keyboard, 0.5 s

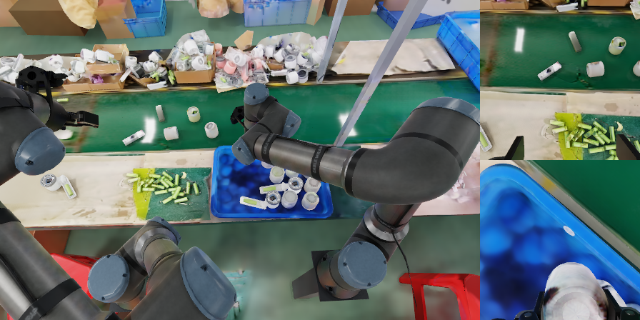R 37 866 568, 0 100 0, 74 0 67, 56. L -456 549 447, -3 88 48, 100 0 6, 87. Camera 975, -2 86 51, 100 2 0

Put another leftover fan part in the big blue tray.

R> a1 f23 x18
